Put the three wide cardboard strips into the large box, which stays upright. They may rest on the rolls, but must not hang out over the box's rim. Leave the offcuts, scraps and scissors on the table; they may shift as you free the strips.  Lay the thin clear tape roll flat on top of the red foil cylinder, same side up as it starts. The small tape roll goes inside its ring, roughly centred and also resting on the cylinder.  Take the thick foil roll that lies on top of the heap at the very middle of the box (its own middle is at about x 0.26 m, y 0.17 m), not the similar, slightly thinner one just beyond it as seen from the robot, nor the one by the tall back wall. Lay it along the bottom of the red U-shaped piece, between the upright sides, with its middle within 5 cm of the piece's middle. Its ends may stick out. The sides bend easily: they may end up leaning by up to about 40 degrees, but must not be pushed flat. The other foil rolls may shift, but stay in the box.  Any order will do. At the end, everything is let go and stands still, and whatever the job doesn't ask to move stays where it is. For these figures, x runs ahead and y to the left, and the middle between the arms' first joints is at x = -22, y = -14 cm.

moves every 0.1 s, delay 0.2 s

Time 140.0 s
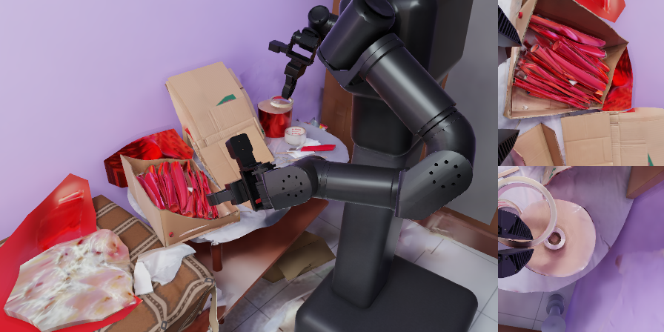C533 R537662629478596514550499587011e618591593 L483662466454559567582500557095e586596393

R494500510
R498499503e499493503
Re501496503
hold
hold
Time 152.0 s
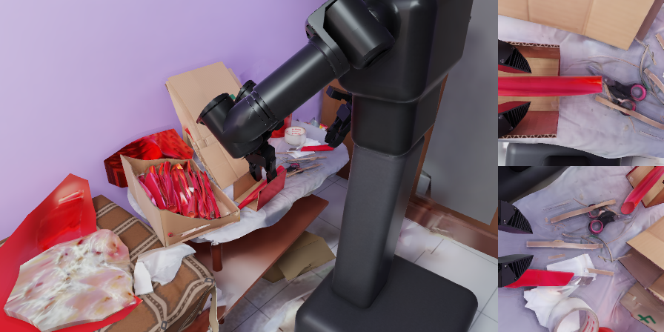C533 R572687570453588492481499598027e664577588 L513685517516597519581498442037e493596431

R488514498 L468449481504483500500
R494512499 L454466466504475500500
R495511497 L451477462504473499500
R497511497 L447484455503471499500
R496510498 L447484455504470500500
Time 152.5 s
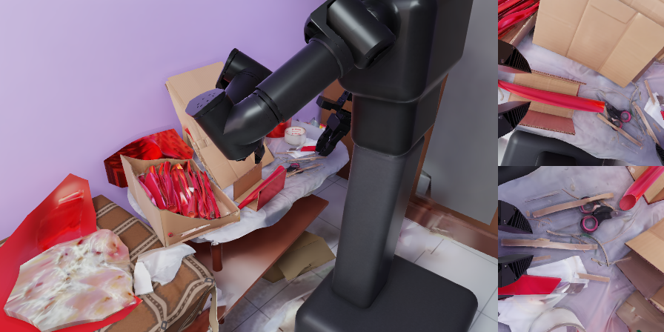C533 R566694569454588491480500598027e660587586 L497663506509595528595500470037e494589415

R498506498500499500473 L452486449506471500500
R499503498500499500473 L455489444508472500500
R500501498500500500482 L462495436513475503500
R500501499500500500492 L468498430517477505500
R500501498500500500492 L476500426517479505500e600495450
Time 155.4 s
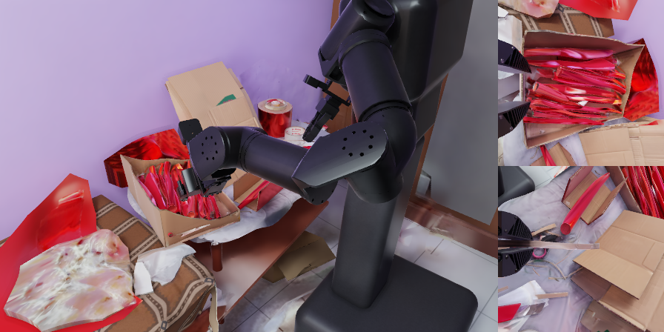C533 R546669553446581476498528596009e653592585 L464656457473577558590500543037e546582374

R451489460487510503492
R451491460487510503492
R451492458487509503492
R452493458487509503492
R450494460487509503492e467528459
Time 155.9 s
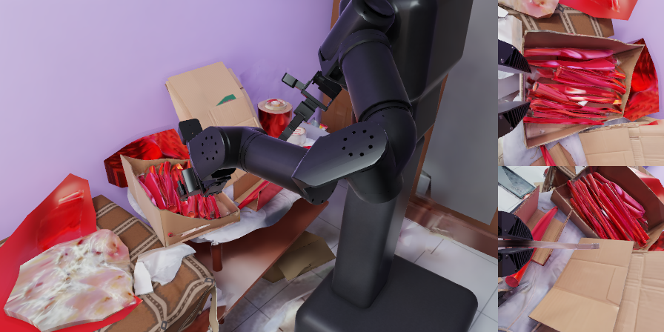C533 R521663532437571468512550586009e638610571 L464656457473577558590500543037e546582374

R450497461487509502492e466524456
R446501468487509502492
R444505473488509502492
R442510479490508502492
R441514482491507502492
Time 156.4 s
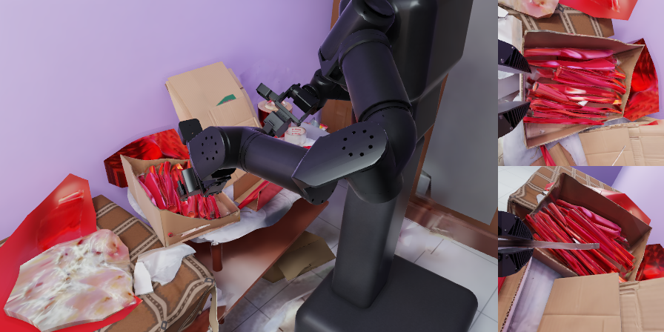C533 R493662514428559464522569569009e619620553 L464656457473577558590500543037e546582374

R447516488492506501492e453492488
R454517489493505500492e455487496
R467523493497503500492
R477527493
R487527497
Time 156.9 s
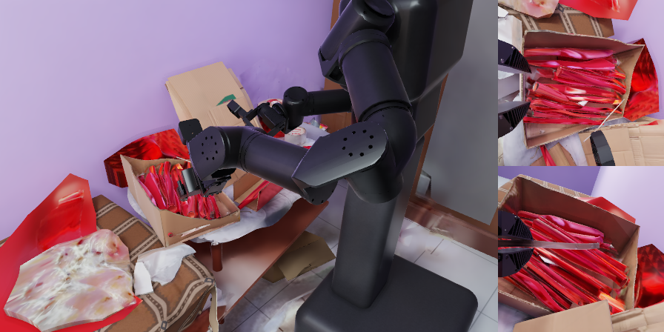C533 R468670505422551463525579556009e596617547 L464656457473577558590500543037e546582374

R491523499
R496513501502499500514
R500509505505499500514
R500502504501501500511
R500500501500500500505
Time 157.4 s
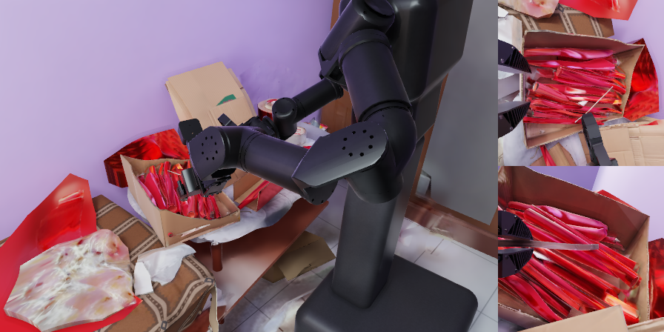C533 R464678504423552464526578556017e583608553 L464656457473577558590500543037e546582374

R499500503
R499499502
R499499501
hold
hold
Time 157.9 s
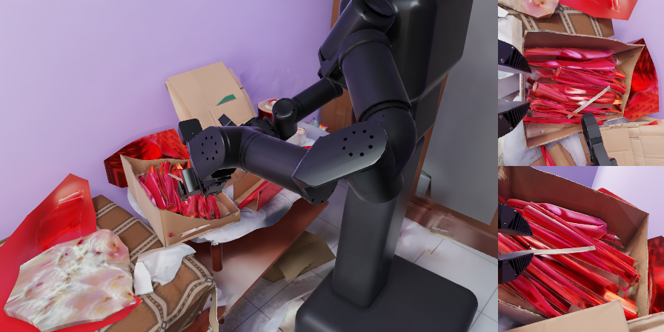C533 R464678504423552464526578556021e583608554 L464656457473577558590500543037e546582374

hold
hold
R506490504
R511479506
R525469510502499500500
R537463510503498500500
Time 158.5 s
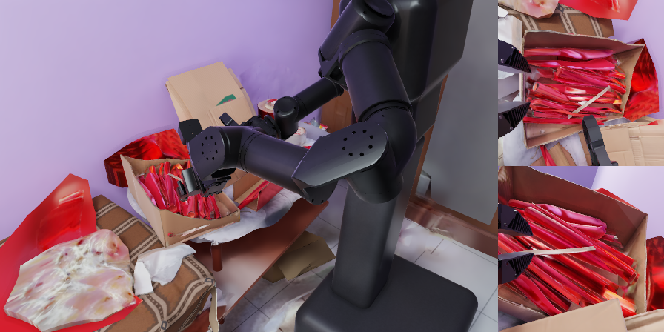C533 R466676506423553465527578557021e588608559 L464656457473577558590500543037e546582374

R550470511505496499500
R559479510507495499500
R562486514508494498500
R562490516508494497500
R556494528511493496500e544484528
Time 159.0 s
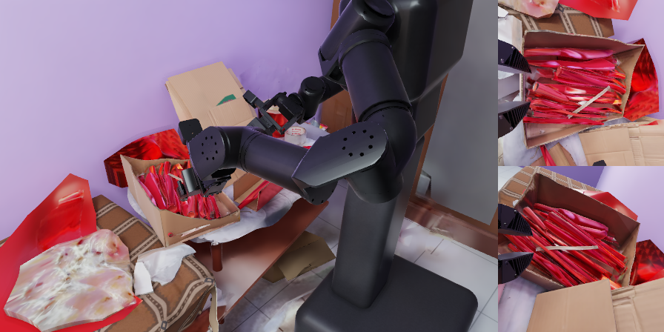C533 R492664514427559467526569567021e607604578 L464656457473577558590500543037e546582374

R553498534514492495500e541479526
R544500545515493496500
R540502549515492496500
R538505552516492496500
R537506552516492496500
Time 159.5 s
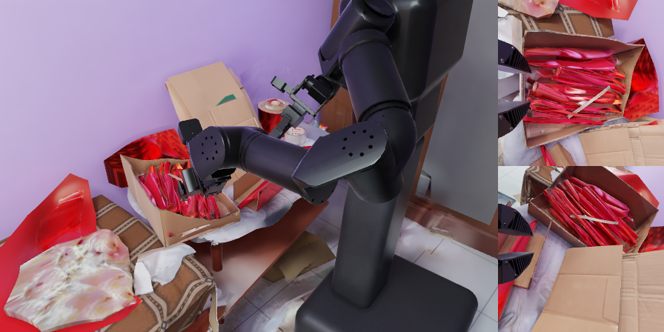C533 R518664534436573474521549585021e627593591 L464656457473577558590500543037e546582374

R537508551515492495500
R537510552516492495500e527479507
R532518551516491495500e521488502
R527526550516492494500
R521529544515494495500
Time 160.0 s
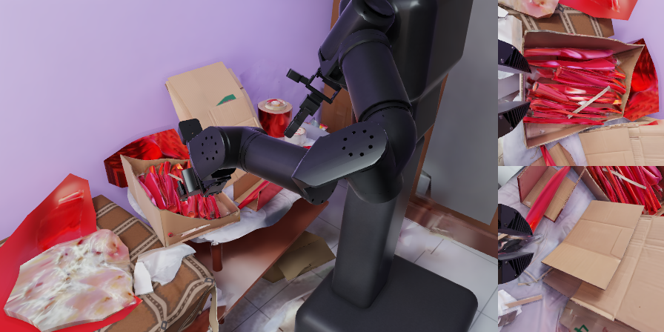C533 R537669561446583488509520598021e638581598 L464656457473577558590500543037e546582374

R516529535512494496500
R512523523508496496500
R508516517506497497500
R503508507503498499500
R502503501
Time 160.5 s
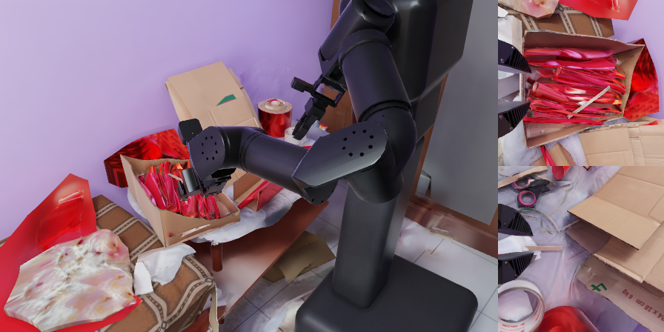C533 R545681578453588500501500600021e640580598 L464656457473577558590500543037e546582374

hold
hold
R492508498
R485515498500501500500
R480521498
R478524499500502500500
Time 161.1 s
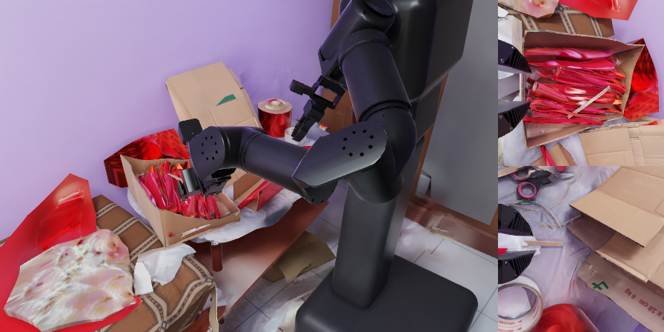C533 R542684578453588501501499600021e637583597 L464656457473577558590500543037e546582374

R483520499
R490516500
R494513500
R495511499
R496511499
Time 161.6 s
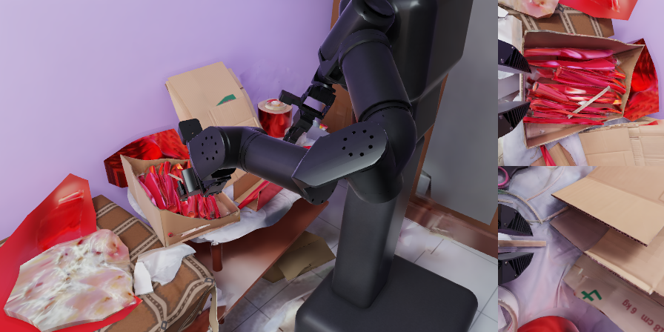C533 R534693578453588502503499600021e629589595 L464656457473577558590500543037e546582374

R497511499
R499507498500500500479
R500503499500500500479
R500501499500500500486
R500501499500500500493
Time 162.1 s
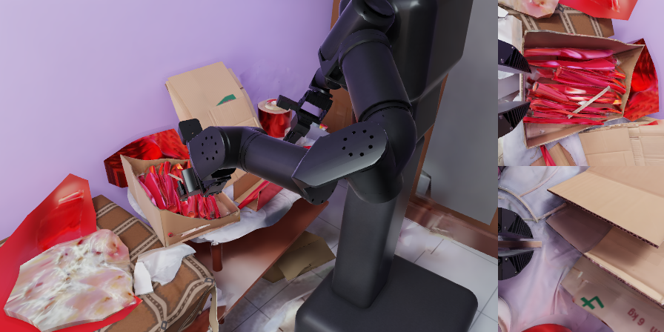C533 R533697578453588502503499600008e627591593 L464656457473577558590500543037e546582374

R500501499500500500493
R500501499500500500493
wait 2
R501490500
R501480500
R497465490495503501493
R494456477490507502493
R493453464486510503493
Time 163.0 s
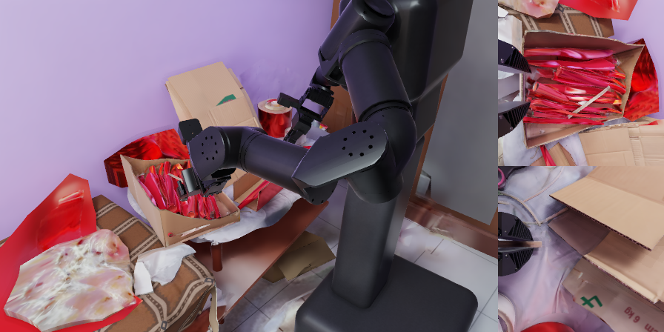C533 R533691576453588500505503600008e629590594 L464656457473577558590500543037e546582374

R494454456483512503493
R489460449480513503493
R483464448479514504493e507516489
R474472447479514504493e499526483
R467480447478515504493
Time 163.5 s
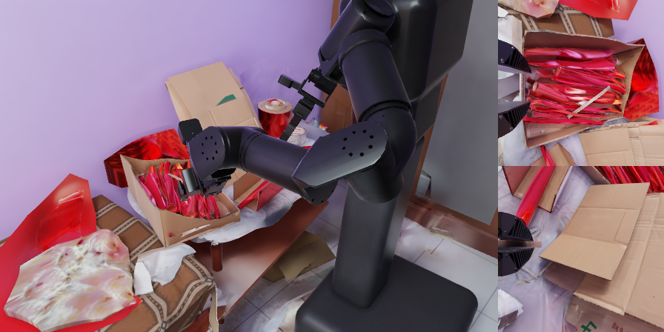C533 R529670553447583484526534590008e632590593 L464656457473577558590500543037e546582374

R462486448478515503493
R462490450478515503493
R459492452478515503493
R459494453477515503493
R453499458480514502493e477533452
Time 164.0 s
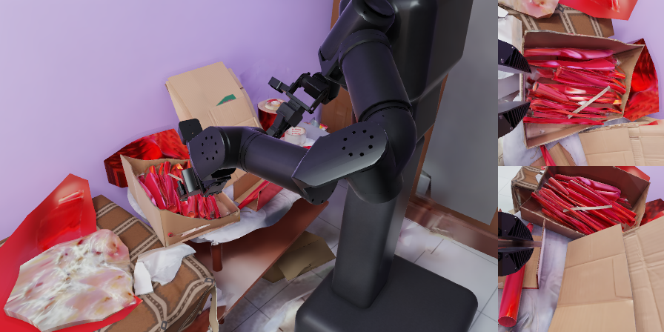C533 R509663526436570469544567560008e624606579 L464656457473577558590500543037e546582374

R450504462483512501493e471529449
R445508470485511502493
R444513476487510502493
R450516481490508501493
R455516485491507500493
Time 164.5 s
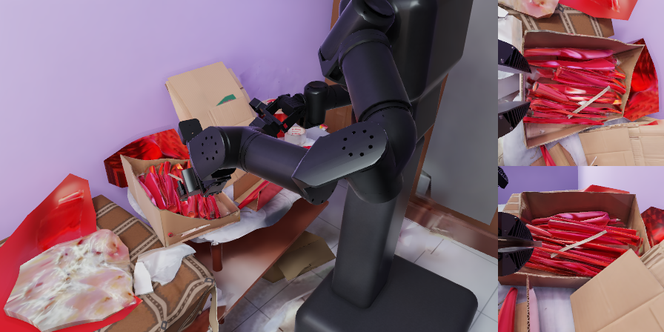C533 R483665506426556463549583526008e609617558 L464656457473577558590500543037e546582374

R467521491495505500493
R476525495
R486525498
R490520499
R495511501502499500516
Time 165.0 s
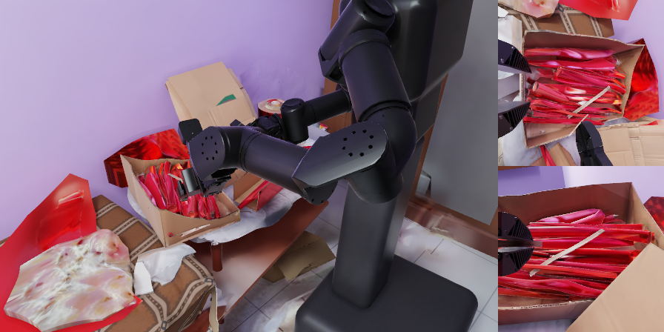C533 R468676499423552463550585514008e593615548 L464656457473577558590500543037e546582374

R498505503503498500516
R499500501500500500514
R499499503501500501506
R499499502
R499499502
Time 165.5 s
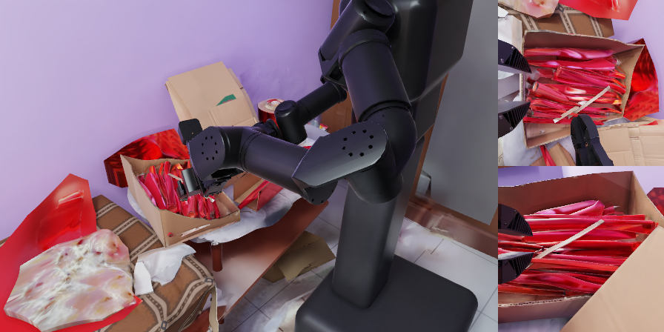C533 R466679499423552463550585515022e585610552 L464656457473577558590500543037e546582374

hold
hold
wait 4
R506490503
R511480506
R525471510502497501500
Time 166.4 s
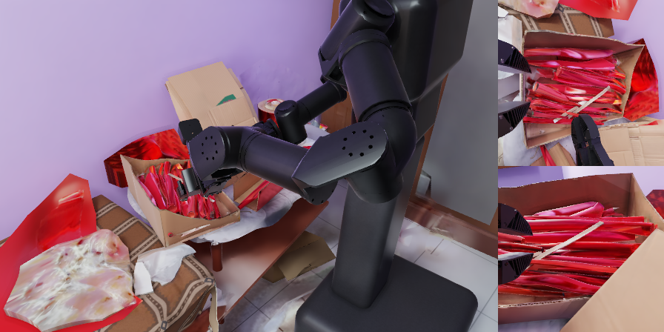C533 R467677500423552464550585515022e588610555 L464656457473577558590500543037e546582374

R536465513504495501500
R548472518508491502500
R555479518511487503500
R560489522512485502500
R560490522512485502500
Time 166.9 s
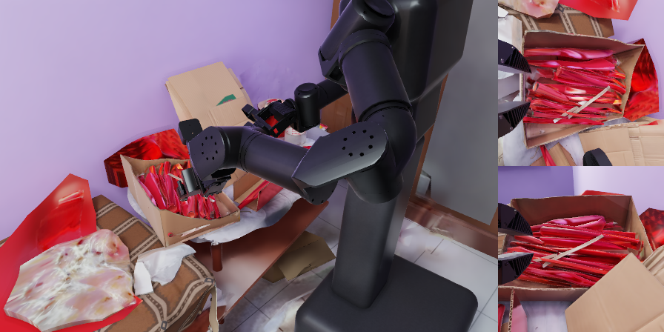C533 R487665509426555461546583531022e604607573 L464656457473577558590500543037e546582374

R557494526515483503500e541477533
R555498526517480504500e537474529
R550501531518480504500
R549503532519479503500
R550506532520478503500
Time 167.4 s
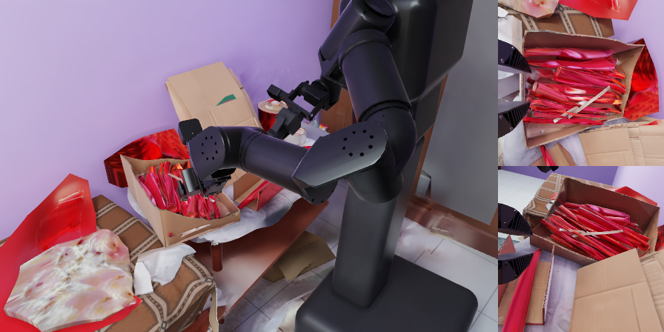C533 R516662523437563455525571565022e624594590 L464656457473577558590500543037e546582374

R550507533520478504500
R551507533519479503500e532475509
R551507533519479503500e534477505
R546510532519479504500
R545515531519479503500
